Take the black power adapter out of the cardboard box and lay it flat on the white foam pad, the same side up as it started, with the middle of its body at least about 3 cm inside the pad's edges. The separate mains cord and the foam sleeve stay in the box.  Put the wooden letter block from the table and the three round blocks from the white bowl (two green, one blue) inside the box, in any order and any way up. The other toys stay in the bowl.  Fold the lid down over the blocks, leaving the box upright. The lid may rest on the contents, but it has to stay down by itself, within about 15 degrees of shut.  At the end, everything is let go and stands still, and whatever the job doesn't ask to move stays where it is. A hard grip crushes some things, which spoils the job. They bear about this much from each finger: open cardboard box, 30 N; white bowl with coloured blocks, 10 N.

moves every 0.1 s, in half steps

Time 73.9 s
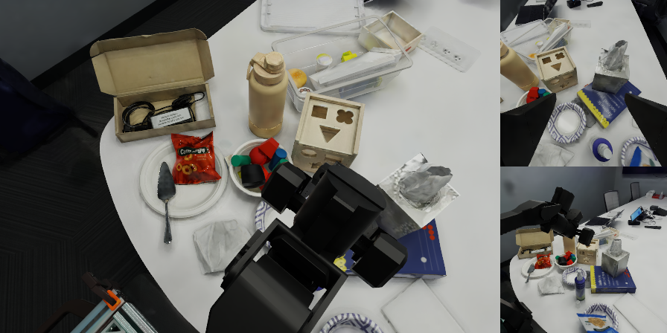C564 R536615290549565558576499436086

R495504516498496502500
R481516557496482504500
R455538607489466507500
R425558648483452509500
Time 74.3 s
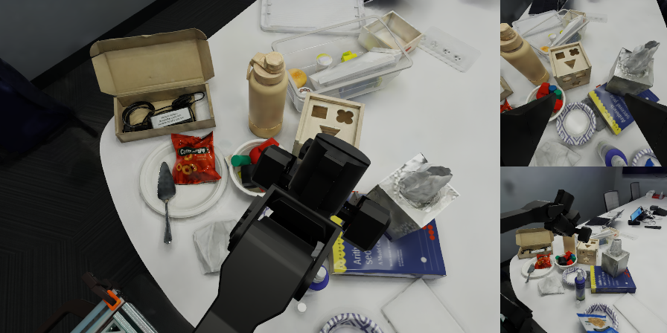C564 R530621305537570561586499449086

R392578667481444508500
R359594669479440508500
R339602651479442506500
R339600621482448504500
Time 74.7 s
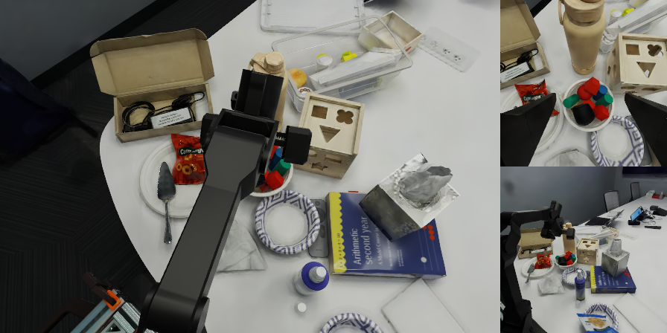C564 R506638333511580559598499482086

R362584585486458503500
R412556547490474501500
R464520519496490502500
R496502506
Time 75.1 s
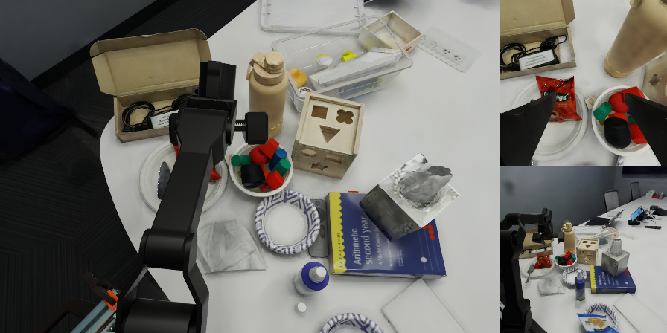C564 R486651344498584554600501503086

R504496502
hold
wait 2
R495502510502498500500
R483508537504494500500
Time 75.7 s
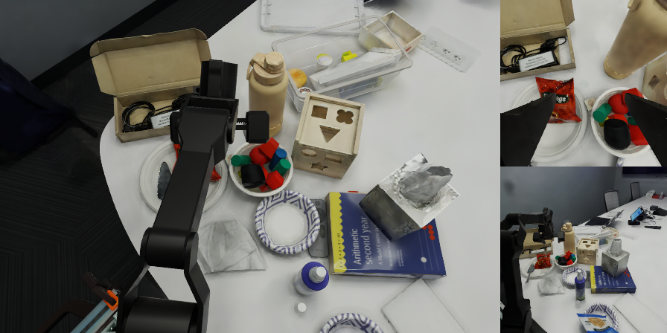C564 R486651345498584554600501503086

R468520568508490501500
R454532594510486501500
R436544611512482501500
R424558618514478503500
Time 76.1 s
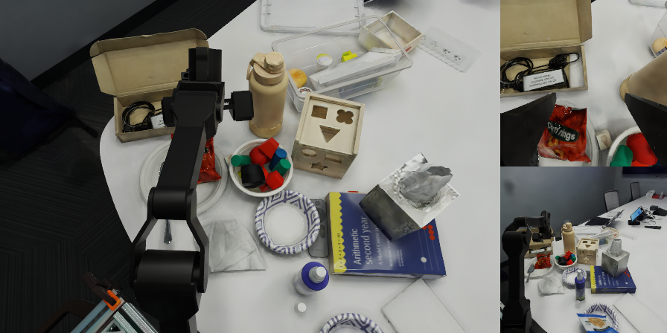C564 R478657362492580559599501512086

R414570615514478503500
R411574603514478503500
R413576585514480503500
R422568566512482503500
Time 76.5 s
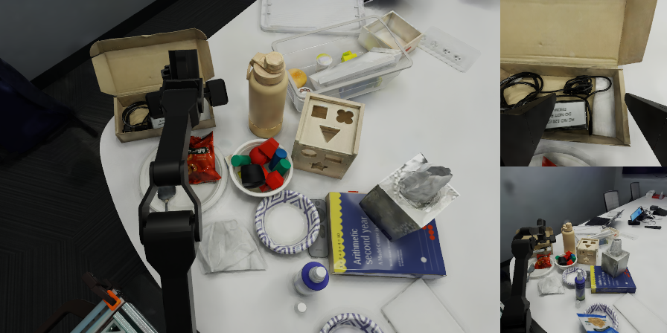C564 R458675384479573565596502529086

R440556545508488501500
R462534525506492501500
R485514511
hold
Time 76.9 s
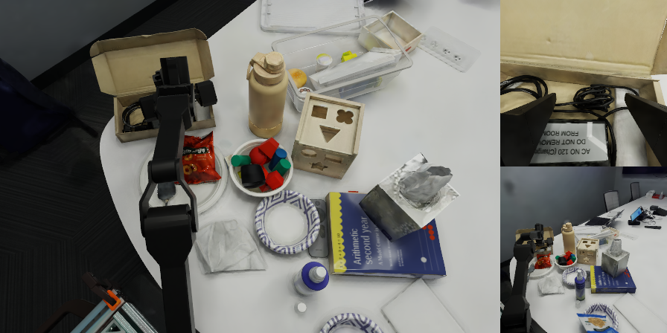C564 R451681388476571566594501533086

hold
hold
hold
R502506500500500500481
R504514502498500500481
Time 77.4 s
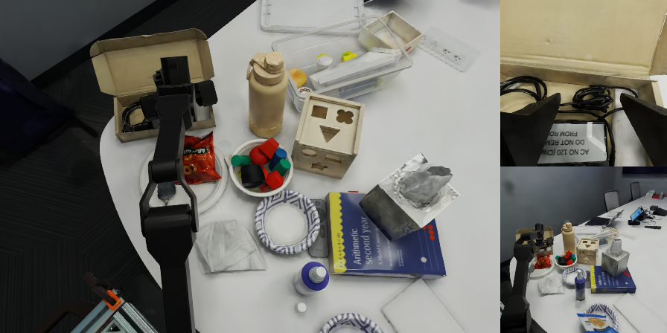C564 R451681388476571566594501533074

R506518502498502500492
R506512504500502500509
R504510502500500500489
R502512502500500500491
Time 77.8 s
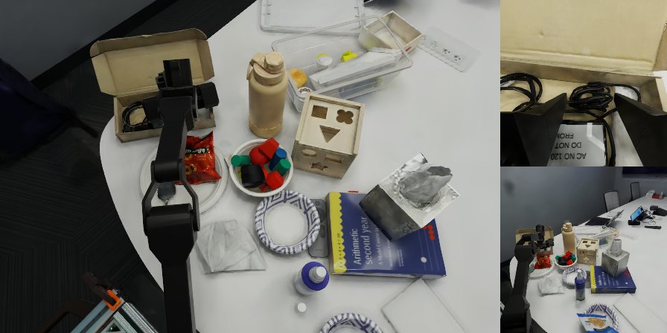C564 R452684389476572566594502533056

R502512502
R500512502
R502512502
R502510502
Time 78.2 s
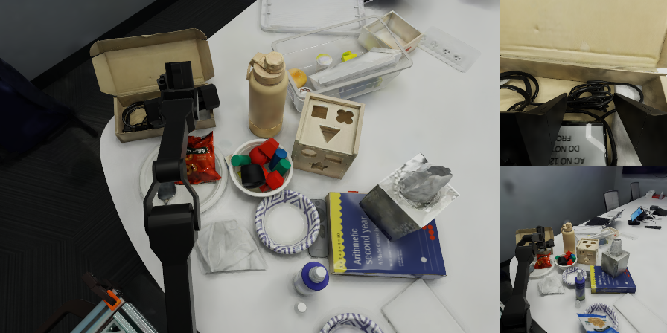C564 R452686389476571566594502533057

R502510502
R500512502
R500512502
R500512502
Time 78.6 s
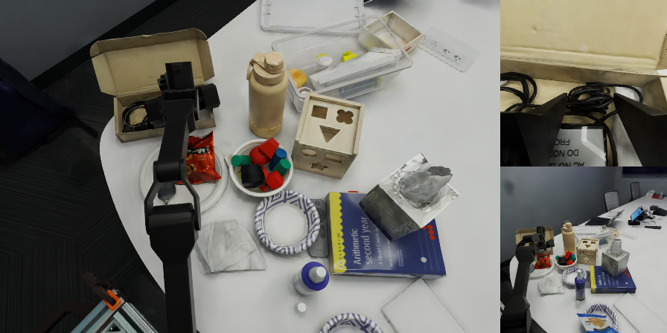C564 R453687390476571567594501533057

R500516500498500498500
R500518498
R502518500
R502518498
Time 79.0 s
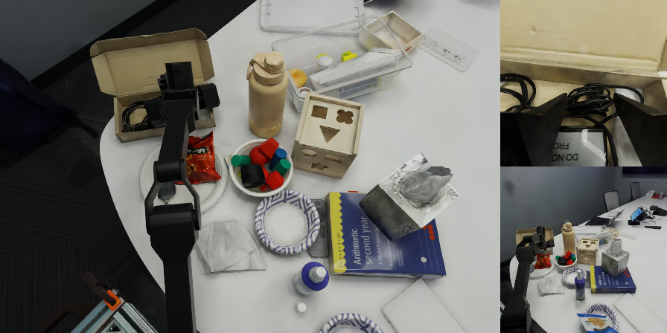C564 R452687391476570567594501533057

R502516498
R502518496
R500516496496500500460
R500516496496500500460
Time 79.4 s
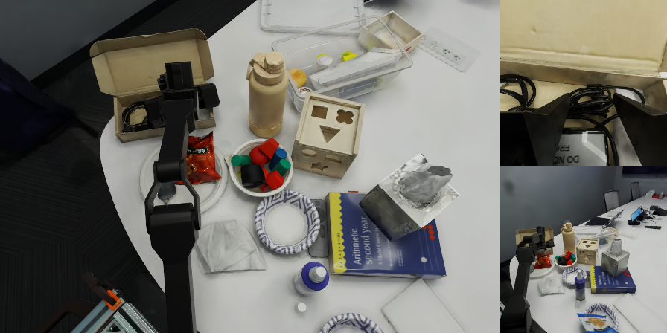C564 R452687391476570567594501533051

R502516496496500500460
R502514496496500500460
R502512496496500500460
R500512496
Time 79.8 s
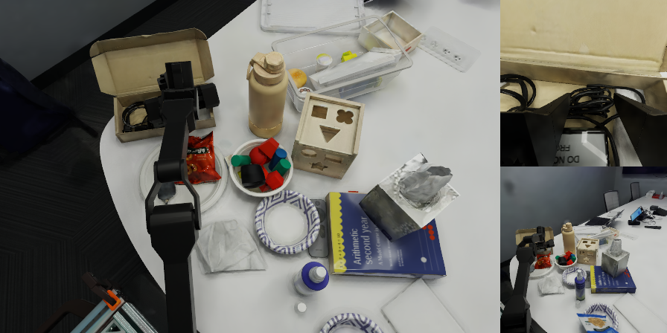C564 R452687391476570567594501533050

R500514496
R500514496
R500514496
R500512496
R500514496
R500514496
R502514496
R500514496
R500514496
R500514496
R500514496
R500514496
R502514496
R502512496498500500514
R500512496498500500505
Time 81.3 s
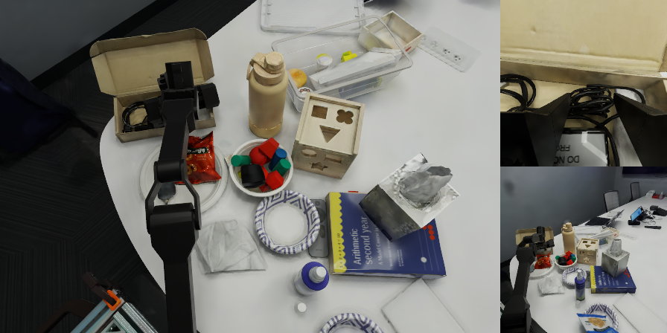C564 R452687391476570567594501533053

R499514494
R499514494
R499512494
R500512496
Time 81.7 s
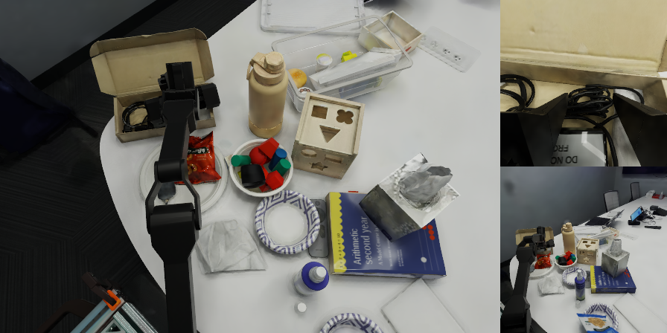C564 R452687391476570567594501533055

R500512496
R500510496
R500512496
R500512496
R500512496
R500512496
R498512496
R498512496
R500510496
R500512496
R500510496
R500512496
R498500496501496490504
R498490498504492482500
R498498498501494488500
R500506500
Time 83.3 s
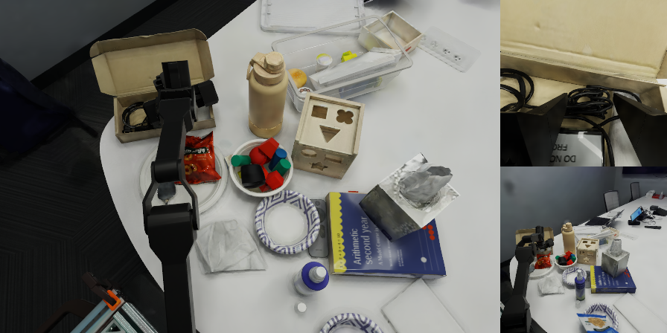C564 R452686391479571567593493536057

R500506500
R500512498
R498514498
R498514498
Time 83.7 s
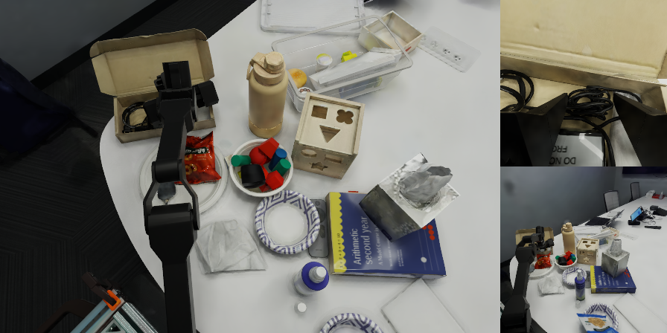C564 R452687391478571567593494536057

R500512498
R500514496
R500512496
R500512496
R500512496
R500512498
R500512498
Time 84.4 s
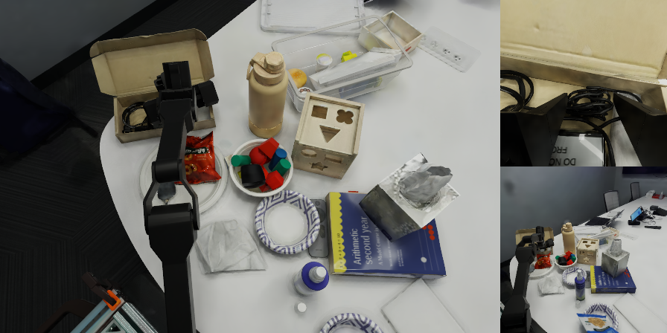C564 R452687391478570568593494536057

R500512496
R500510496
R500510496
R500510496
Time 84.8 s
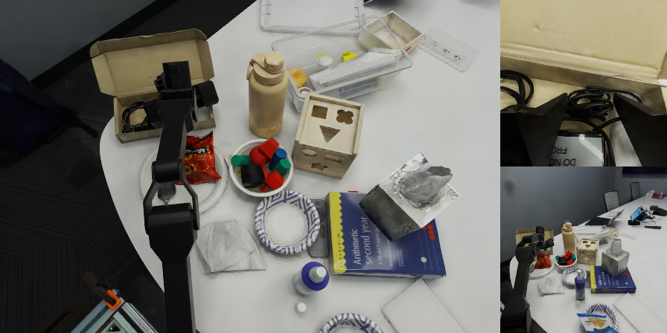C564 R452687391478570568593494536057

R500512496
R500512498
R500514496496502506500
R502516494491506513500
R501518494493504511460
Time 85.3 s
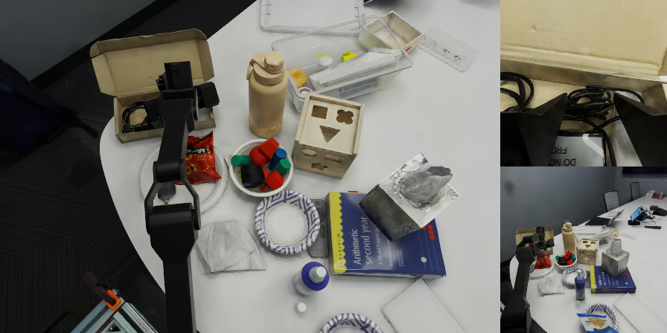C564 R452687391477570567594498535057

R498512496496502504460
R500514496496500500460
R498510496498498500460
R498510496498498500460
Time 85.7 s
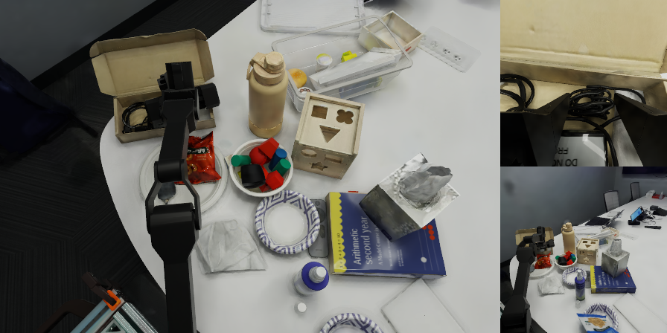C564 R452687391476570567594501534051

R500512496
R503506490496504500490
R506500482496508500490
R506504482496506500490
